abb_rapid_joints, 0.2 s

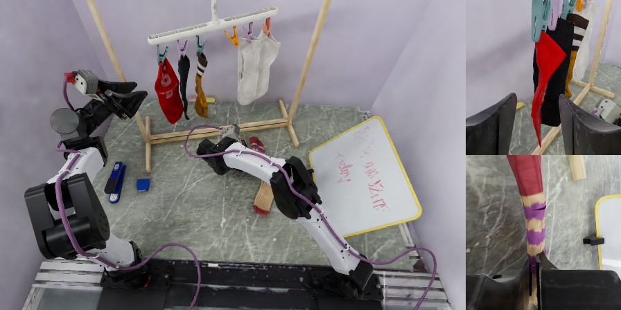R joints 50 147 124 -68 63 37, 403 -43 51, 68 -58 -45, -10 -68 73, 4. L joints 23 88 54 68 59 -31, 412 316 353, 73 -62 30, -65 -76 1, 46. Camera -126 46 831, 57 0 -82, 4 -100 3
T_ROB_R: MoveAbsJ [50.3,147.4,124.5,-68.2,62.9,36.8], vmax, fine, tool0;
T_ROB_R: g_MoveTo 4.4;
T_ROB_L: MoveAbsJ [23.3,87.6,53.9,68.1,59.3,-30.8], vmax, fine, tool0;
T_ROB_L: g_MoveTo 46.5;

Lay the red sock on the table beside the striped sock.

T_ROB_R: MoveAbsJ [49.9,149.0,125.7,-72.0,64.0,38.0], vmax, fine, tool0;
T_ROB_R: g_MoveTo 0.0;
T_ROB_L: g_MoveTo 47.2;
